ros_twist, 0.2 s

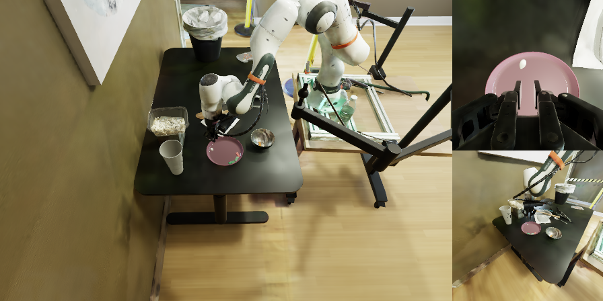R 558 297 92, -3 2 -100, -48 -88 -1, 20. Camera 464 1075 1037, 3 -60 -80, -100 -5 0

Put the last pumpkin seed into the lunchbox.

twist: {linear: {x: -0.007, y: 0.001, z: -0.080}, angular: {x: -0.01, y: 0.07, z: -0.16}}
gripper: {position: 0.021}
